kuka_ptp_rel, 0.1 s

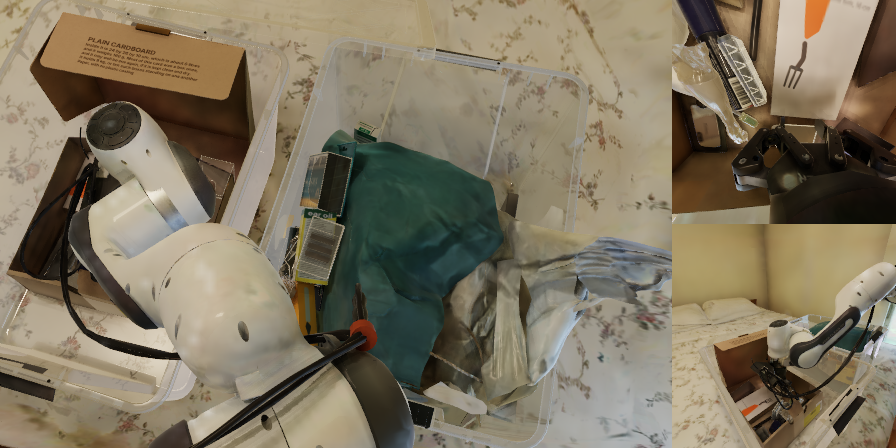R joints 31 55 13 -79 -18 134 136, 567 474 -44, 6 -1 -100, 99 10 6, 58. Camera 267 132 958, 32 8 -94, 25 -97 0

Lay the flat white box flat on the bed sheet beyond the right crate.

PTP_REL {A1 0.36, A2 0.42, A3 -0.06, A4 0.79, A5 -0.08, A6 -0.26, A7 0.18}
GRIP(58.1)
